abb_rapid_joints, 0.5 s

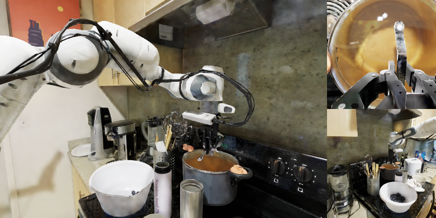R joints -1 33 -6 -78 5 112 -6, 719 -61 242, 0 0 -100, 6 100 0, 13. Camera 141 -452 509, 64 76 -13, 76 -65 -1
MoveAbsJ [-0.6,33.0,-6.2,-77.8,5.2,111.6,-5.7], vmax, fine, tool0;
g_MoveTo 13.2;

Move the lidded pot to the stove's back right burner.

MoveAbsJ [-7.3,34.9,-6.9,-74.5,6.3,109.9,-14.1], vmax, fine, tool0;
g_MoveTo 0.2;
